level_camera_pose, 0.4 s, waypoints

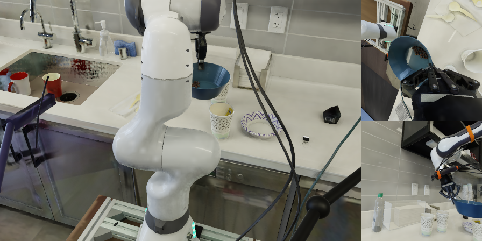R 67 579 1133, 2 93 -38, -8 38 92, 4. Camera 790, 0 58 81, 100 1 0
R517645533502593462492538592004

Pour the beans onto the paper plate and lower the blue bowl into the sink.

R532643538507595469479531593000
